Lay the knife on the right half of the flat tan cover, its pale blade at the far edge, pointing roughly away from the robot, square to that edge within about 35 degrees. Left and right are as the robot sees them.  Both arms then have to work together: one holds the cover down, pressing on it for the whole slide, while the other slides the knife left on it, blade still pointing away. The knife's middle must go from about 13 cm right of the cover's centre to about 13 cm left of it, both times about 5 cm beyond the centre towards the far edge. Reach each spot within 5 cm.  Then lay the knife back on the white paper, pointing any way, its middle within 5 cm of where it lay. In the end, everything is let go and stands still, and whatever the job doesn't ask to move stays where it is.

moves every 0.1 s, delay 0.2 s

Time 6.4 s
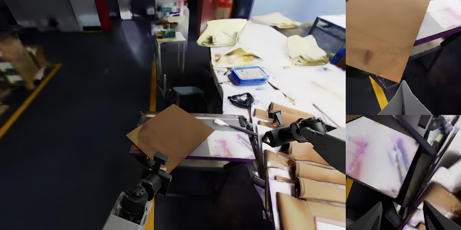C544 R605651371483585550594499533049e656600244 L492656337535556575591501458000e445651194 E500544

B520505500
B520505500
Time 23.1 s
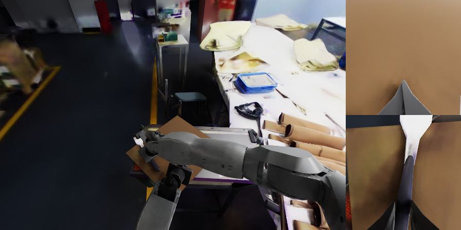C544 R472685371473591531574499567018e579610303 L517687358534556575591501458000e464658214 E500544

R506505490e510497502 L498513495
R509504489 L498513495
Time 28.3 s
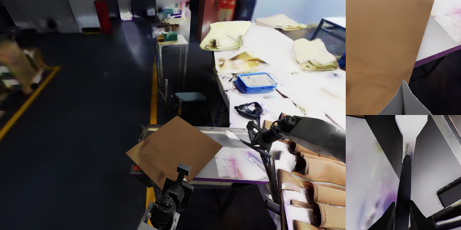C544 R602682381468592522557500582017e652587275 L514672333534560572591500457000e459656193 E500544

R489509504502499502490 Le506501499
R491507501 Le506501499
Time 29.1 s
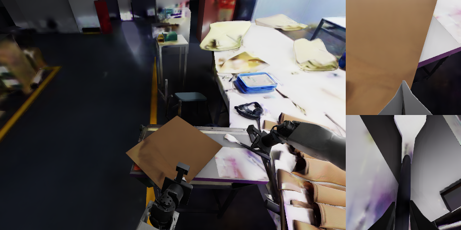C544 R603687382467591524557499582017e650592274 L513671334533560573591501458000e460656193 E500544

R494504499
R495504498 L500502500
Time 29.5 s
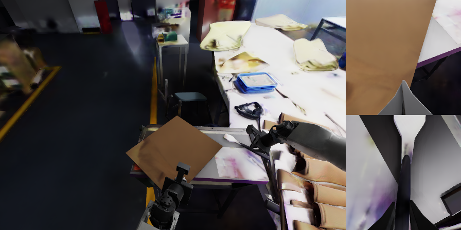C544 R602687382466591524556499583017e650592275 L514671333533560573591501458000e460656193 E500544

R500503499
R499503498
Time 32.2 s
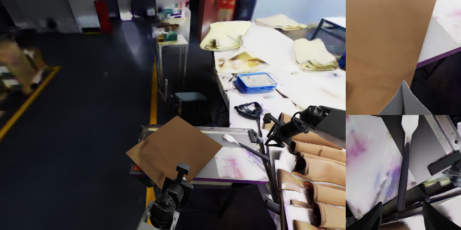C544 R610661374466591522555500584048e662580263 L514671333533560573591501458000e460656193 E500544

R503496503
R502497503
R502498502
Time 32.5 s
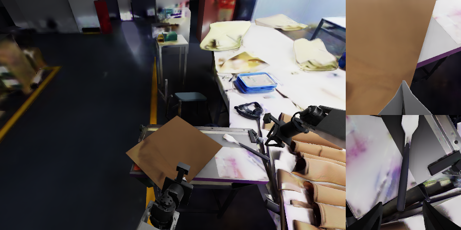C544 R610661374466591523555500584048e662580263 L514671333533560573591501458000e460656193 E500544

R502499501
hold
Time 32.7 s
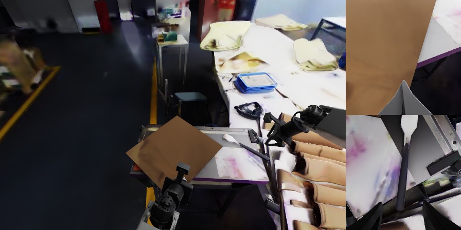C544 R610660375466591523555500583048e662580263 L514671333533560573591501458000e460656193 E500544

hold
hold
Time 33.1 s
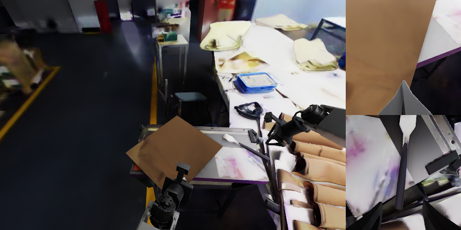C544 R610660375466591523555499583048e662580263 L514671333533560573591501458000e460656193 E500544

hold
hold
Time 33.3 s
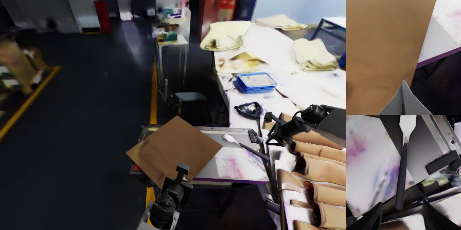C544 R610660375466591523555499583048e662580263 L514671333533560573591501458000e460656193 E500544

hold
hold
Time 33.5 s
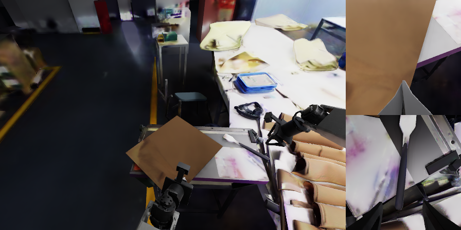C544 R610660375466591523555499583048e662580263 L514671333533560573591501458000e460656193 E500544

hold
hold
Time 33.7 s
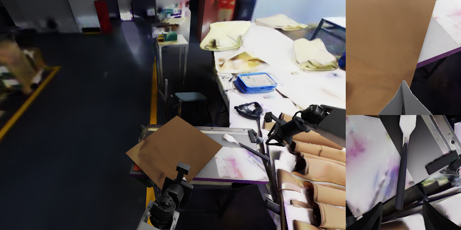C544 R610660375466591523555499583048e662580263 L514671333533560573591501458000e460656193 E500544

hold
hold
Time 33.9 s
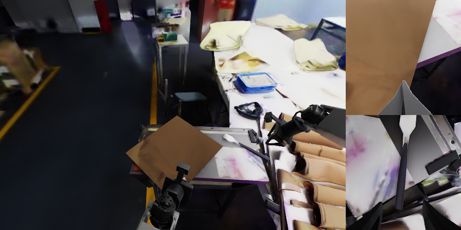C544 R610660375466591523555499583048e662580263 L514671333533560573591501458000e460656193 E500544

hold
hold
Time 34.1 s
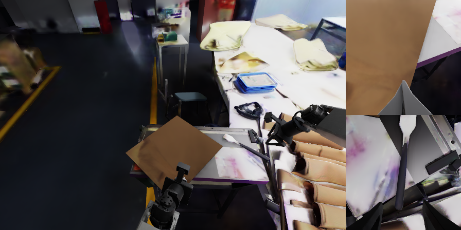C544 R610660375466591523555499583048e662580263 L514671333533560573591501458000e460656193 E500544

done
